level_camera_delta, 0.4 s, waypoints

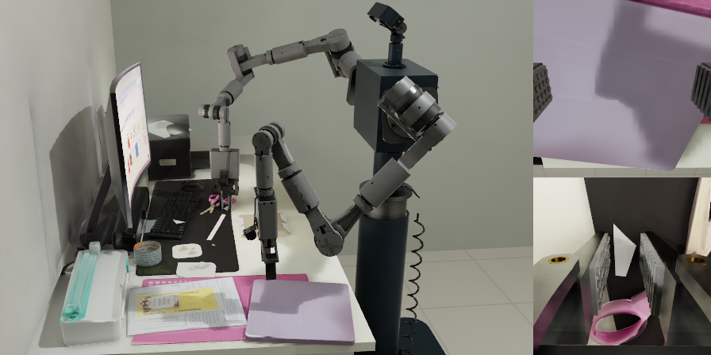R -140 832 2005, -1 100 0, -100 -1 7, 20. L 5 728 1348, 4 100 1, -12 0 99, 81. Camera 851, 0 34 94, 100 0 0

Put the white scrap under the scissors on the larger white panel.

R500501500500500500493
